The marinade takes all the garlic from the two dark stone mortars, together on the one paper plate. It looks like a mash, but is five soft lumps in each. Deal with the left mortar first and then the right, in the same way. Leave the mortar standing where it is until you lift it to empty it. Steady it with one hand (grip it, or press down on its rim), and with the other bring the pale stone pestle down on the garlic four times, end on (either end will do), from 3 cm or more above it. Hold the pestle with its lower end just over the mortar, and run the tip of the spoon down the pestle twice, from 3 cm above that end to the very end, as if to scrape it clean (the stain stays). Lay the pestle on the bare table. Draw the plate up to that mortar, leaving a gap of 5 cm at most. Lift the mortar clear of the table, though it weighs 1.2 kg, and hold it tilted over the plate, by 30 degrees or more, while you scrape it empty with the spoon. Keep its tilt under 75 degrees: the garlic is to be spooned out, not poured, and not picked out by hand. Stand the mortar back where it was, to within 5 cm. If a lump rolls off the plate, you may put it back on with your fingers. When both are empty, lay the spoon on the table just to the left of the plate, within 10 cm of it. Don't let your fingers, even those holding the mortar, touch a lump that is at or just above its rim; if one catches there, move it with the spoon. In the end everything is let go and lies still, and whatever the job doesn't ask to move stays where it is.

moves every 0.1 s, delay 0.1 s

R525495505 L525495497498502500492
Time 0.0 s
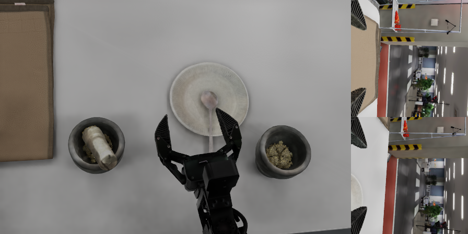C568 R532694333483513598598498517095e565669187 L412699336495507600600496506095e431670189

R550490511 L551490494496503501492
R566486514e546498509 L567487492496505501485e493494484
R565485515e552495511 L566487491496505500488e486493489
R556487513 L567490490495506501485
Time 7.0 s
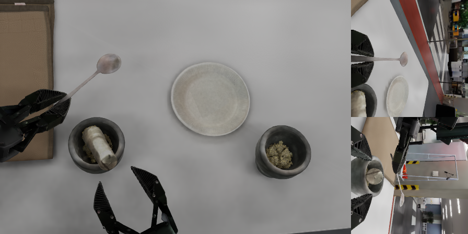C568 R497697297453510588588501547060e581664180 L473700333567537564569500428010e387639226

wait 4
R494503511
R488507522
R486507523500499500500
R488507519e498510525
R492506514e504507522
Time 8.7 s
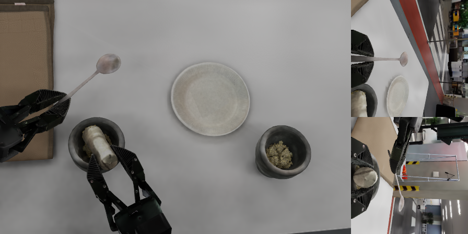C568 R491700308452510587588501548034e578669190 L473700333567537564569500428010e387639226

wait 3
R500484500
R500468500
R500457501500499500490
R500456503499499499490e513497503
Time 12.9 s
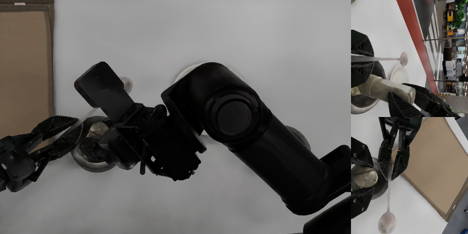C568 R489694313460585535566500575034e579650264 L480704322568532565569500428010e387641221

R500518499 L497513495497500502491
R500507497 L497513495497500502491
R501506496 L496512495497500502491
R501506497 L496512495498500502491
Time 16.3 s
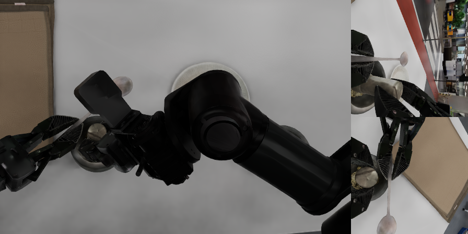C568 R488696313459584536566500575034e584645266 L480704322569532565569500428010e387641221

R501463499e505477516 L496512495498500502491
R500459506e506473518 L497512495498500502491
R502478504 L497513495497500502491
R501493503 L496513495497500502491
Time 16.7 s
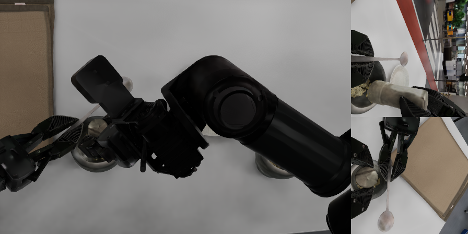C568 R489683312460585534565500576034e584640270 L480704322569532565569500427010e387641221

R501519501 L496512495497500502491
R501536501 L496512495497500502491
R501544497 L497513495497500502491
R501541498 L497512495498500502491
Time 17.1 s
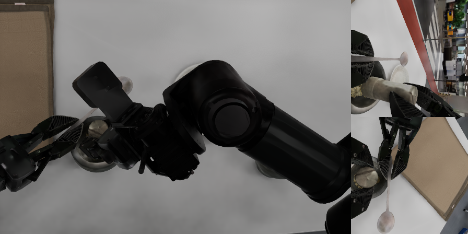C568 R489692313460585535565500576034e585642269 L480704322569532565569500427010e387641221

R501524499 L496512495498500502491
R503513496 L496513495497500502491
R504493493 L497513495497500502491
R504474493 L497512495497500502491
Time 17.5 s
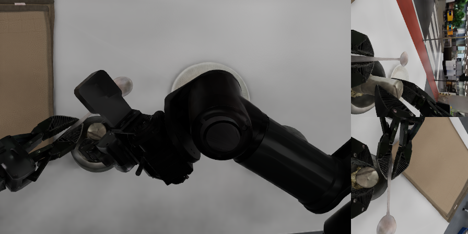C568 R488696313459584536566500575034e585644267 L480704322569532565569500427010e387641221

R503461499499499502490 L493498497497500502491
R502456507499501504490 L490484499497500502491
R507475508496501509490e521485501 L481482492
R509492510493502515490e529495488 L474484485
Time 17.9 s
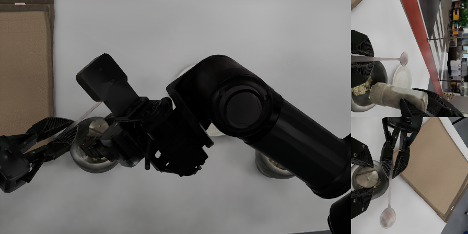C568 R488682312454583530564509576034e588640268 L476700320568535564569500427010e383635219

R516502511492503516490 L468495475
R512501507491502516490 L467498472
R512500507491502516490 L467499472
R512500509491502517490 L467500472
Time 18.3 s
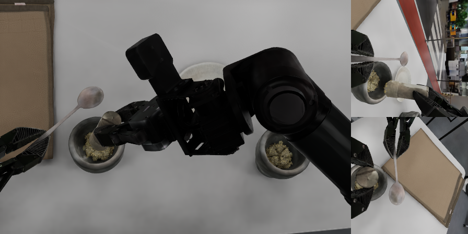C568 R493683314439576521562530572034e596641263 L464697311568535564569500427010e378626214

R513501509491502516490 L476499471500500499491
R513501509491502516490 L485498469501500498491
R508500507495501510490 L502498466502500497491
R505500504 L515497465503500496491
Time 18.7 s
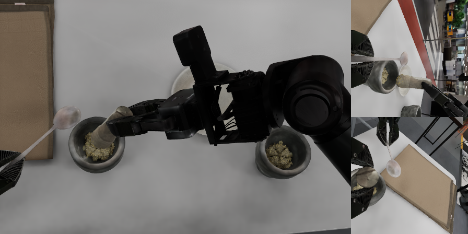C568 R497684317424564513555552565034e603642257 L457695300569532565569500428010e375617210

R499496501 L524495464503500495491
R499496501 L525494465503500495491
R499496501 L516496478501500496491
R499496501 L506500492
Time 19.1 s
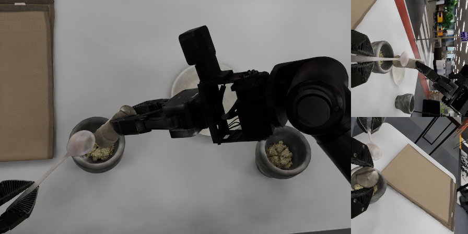C568 R498684317424563513555553565034e603642257 L465693287570524567569500427010e375618207

R500498501
hold
hold
hold
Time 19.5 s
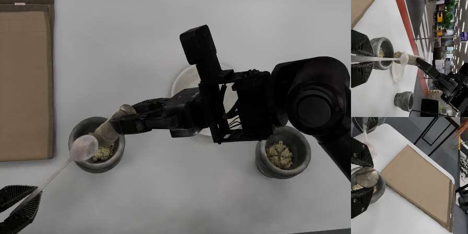C568 R497684317423562513554553565034e604641257 L466693286570524567569499428010e375619207

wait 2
L504499502499500501491
L508499503498500503491
L508496504
L506497505
L504502505
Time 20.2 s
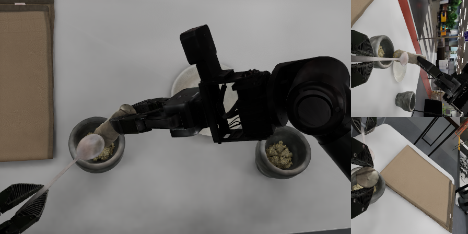C568 R497684317423562513554553565034e604641257 L469693287570527566569499428010e375619208

L504503506
L503504506
L503503506
L501502504
